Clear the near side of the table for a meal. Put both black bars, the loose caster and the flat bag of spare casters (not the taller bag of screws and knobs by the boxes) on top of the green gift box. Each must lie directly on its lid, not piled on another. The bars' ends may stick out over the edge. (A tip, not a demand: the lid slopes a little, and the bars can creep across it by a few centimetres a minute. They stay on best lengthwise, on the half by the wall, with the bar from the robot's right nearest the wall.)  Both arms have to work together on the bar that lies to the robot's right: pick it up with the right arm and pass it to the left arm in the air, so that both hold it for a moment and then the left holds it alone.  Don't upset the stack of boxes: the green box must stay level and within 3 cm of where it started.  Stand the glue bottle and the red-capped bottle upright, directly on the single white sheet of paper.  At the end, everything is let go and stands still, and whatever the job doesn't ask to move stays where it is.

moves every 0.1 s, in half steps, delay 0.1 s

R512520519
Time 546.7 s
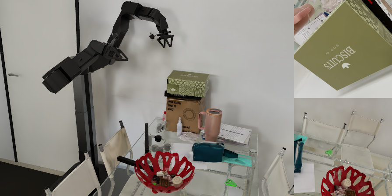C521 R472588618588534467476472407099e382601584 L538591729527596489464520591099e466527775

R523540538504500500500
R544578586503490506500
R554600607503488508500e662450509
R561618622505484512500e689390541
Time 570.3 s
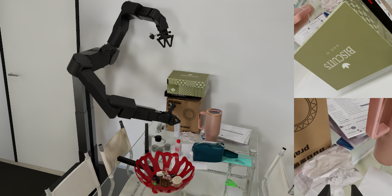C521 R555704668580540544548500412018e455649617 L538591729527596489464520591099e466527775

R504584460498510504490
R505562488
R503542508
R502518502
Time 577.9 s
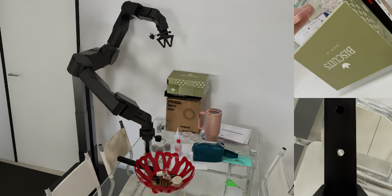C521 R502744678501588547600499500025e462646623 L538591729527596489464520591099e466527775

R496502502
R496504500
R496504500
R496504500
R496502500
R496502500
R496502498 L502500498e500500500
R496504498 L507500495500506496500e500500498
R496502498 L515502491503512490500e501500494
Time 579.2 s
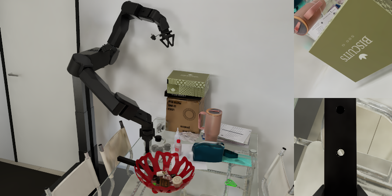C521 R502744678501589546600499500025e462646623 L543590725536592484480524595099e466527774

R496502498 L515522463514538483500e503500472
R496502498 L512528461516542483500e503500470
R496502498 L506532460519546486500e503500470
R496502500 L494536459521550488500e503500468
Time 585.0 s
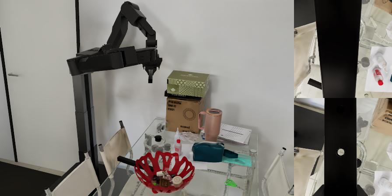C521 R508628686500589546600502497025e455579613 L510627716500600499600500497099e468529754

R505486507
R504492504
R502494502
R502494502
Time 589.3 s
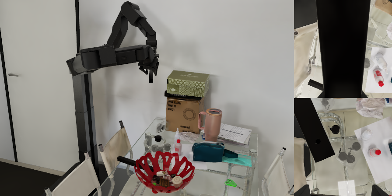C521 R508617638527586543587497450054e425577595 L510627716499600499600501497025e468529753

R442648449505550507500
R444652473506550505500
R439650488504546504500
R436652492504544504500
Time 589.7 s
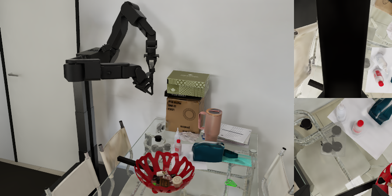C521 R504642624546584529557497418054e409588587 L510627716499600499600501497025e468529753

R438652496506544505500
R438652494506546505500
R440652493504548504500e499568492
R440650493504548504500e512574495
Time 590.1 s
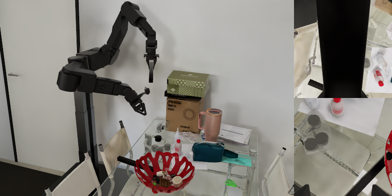C521 R496670618556582510521498402054e405599584 L510627716500600499600500497025e468529753

R442648495506548503505
R450640493504548500505
R456644500502546502500
R460646500504546502500
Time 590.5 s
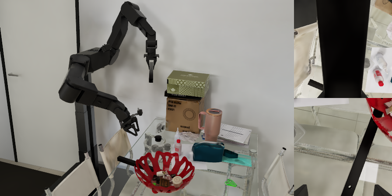C521 R486699612558581488481499402058e409614584 L510627716500600499600500497025e468529753

R471624487502542500500
R474606478500540502500
R484572478498530500500
R493550489500518500500
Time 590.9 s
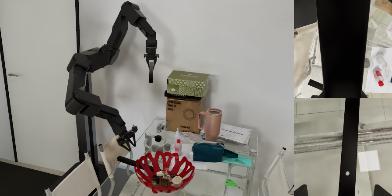C521 R480722610552581473454500411058e414631587 L510627716500600499600500497025e468529753

R496524496500510500500
R500510498e494516503
R500504504
R500506504
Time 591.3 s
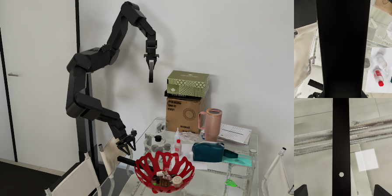C521 R480726608551580469448500415058e414636589 L510627716500600499600500497025e468529753

R500506504
R500504504
R500504504
R500502504
hold
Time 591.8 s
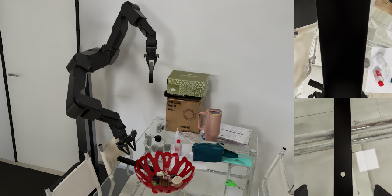C521 R480726609551581469448500414058e414637589 L510627716500600499600500497025e468529753

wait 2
L508500501500494500490e502502498
L532504505498480500490e512508495
L561510512498460500490e527516488
L601514519498444498490e546526480
L624518531498432500490e558536475
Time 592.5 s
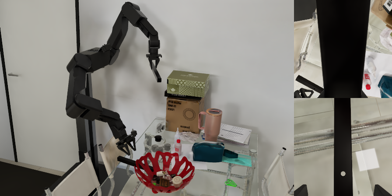C521 R480726609551581470448500415058e414637589 L516628718499600499599501516025e470531752

L636518549500424498490e562542476
L641518563502422496490e562546476
L632516570502422496490e560550475
L622516575504428496490e558552479
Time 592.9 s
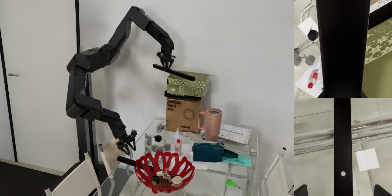C521 R480726609551581470448500415058e414637589 L540632727499600498576502565025e481538748

L604512572504436498490e552550481
L585506560502448496490e544544484
L566502548503462494490e531534489
L542498526500476496490e519522494
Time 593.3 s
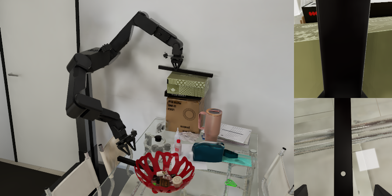C521 R480726609551581470448500415058e414637589 L557635741499600500542501591025e490547745

L523500510500490498490e510512497
L512500501
L508500499
L506500499
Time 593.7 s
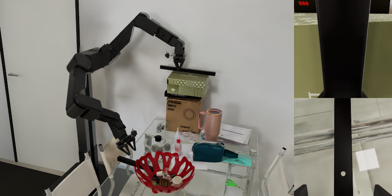C521 R480726609551581470448500415058e414637589 L560635743499600500536500593025e492549744

L508500501
L506500501
hold
hold
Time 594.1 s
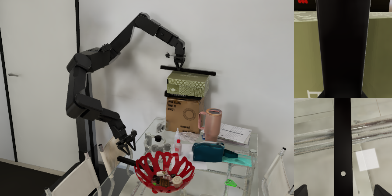C521 R480726609551581470448500415058e414637589 L561635743500600500535500594025e493549744

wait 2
L500516500e506506499
L500544500e517518493
L496554500e519524492
L490540503e512516495
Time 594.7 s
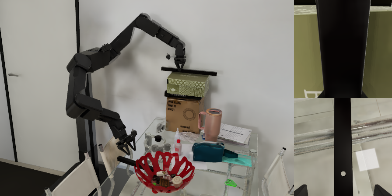C521 R480726609551581470448500415058e414637589 L562638743502600500535500594025e494550743

L490516503
L490508503
L490508501
L490508501
L490508503
L490508503
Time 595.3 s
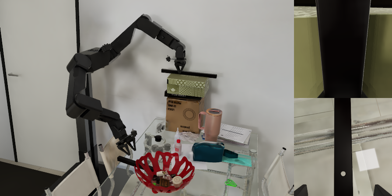C521 R480726609551581470448500415058e414637589 L562640743502600500535500594025e495552743

L492508501
L494506501
L494506501
L494506499
L496504500
R511520493 L496504502500500502540
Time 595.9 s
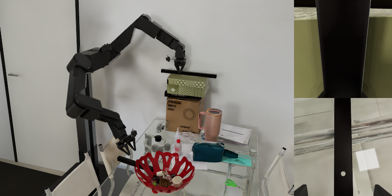C521 R480726609551581470448500415058e415638589 L562641743502600499535500594025e495552743

R521540486500498500500 L496504500500500502540
R529564472 L498504500500500500540e505494533
R529572465 L506498501500500498525e506492541
R519566464496502504500 L503468494492500501511
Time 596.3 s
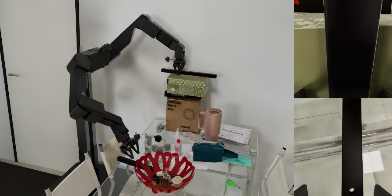C521 R486733608553580472450503414058e418641591 L561642743501600503535497594067e495551744

R513552469496502504500 L502436498
R507534470 L510426497e480466542
R504528478 L516426495497500492500e481468551
R499518486 L517456493493500493500
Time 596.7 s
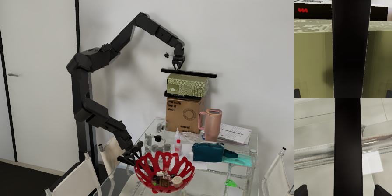C521 R490742604552580471449502414058e422645594 L558634743496600502536499593074e493548749

R497512492 L520476500497498494500
R495506493 L516482497499500494500
R496506496 L516482497499500492500
R496506498498498502460 L516482497499500494500
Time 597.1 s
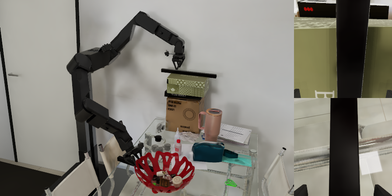C521 R490743603552580470449502414058e423646595 L558632743496600501535501594074e492546752

R496506498498498502460 L514484499499500494500
R496504498500500502460 L514486499497500494500
R500500498500500500476 L508490503
R500500498500500500476 L504494500
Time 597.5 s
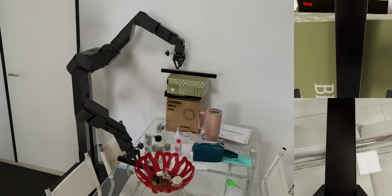C521 R489744603551581470449501414025e423646595 L560631743498600500536501593074e492546753

R500500500500500500476 L502496500
hold
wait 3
L495498491500508500500e496496498
L475494468502528496500e482484496
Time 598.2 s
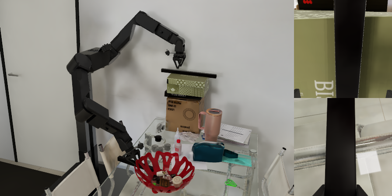C521 R489744603551581470449501414025e423646595 L560630743499600500536501593074e491545754

L444492435503554492500e462468495
L396490404500578496500e443454491
L357498395502594500500e431450488
L329502396506602503500e423450483
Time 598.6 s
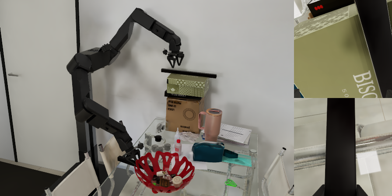C521 R489744603551581470449501414025e423646595 L551626731508600498572496570074e485539756

L313508417507600509500e423454483
L318512449509586513500e431462488
L349514478511568513500e443472489
L398514493511542511500e465484489
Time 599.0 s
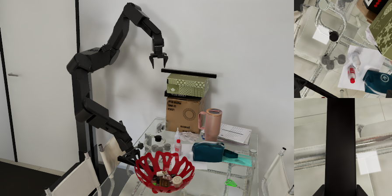C521 R489744603551581470449501414025e423646595 L519625717504600496599497511074e472531755

L452514500508516505500e483494486
L480512500506506503500
L488508503506502503500
L492508501
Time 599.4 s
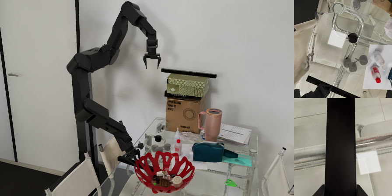C521 R489744603551580470449501414025e423646595 L511626716500600497600500498074e468529755

L492508501
L492508501
L492506501
L494504501
L496502502
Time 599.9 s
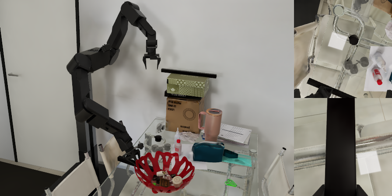C521 R489744603551580470449501414025e423646595 L510626716500600499600500497074e468529754

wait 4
R499490528500492500490
R501482558500486500490
R501450599502476500490
R506420627506468499490
